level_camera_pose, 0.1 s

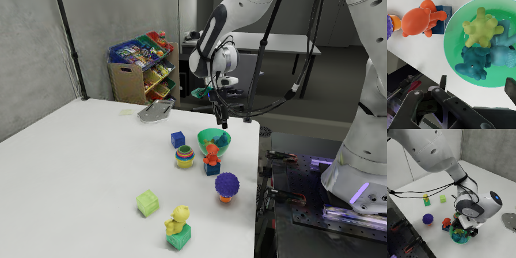R 123 502 795, 17 93 -32, -15 35 93, 82. Camera 640, 0 54 84, 100 0 0
R531625449517593468485535593082

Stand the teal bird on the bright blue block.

R533633446516593468483534592083
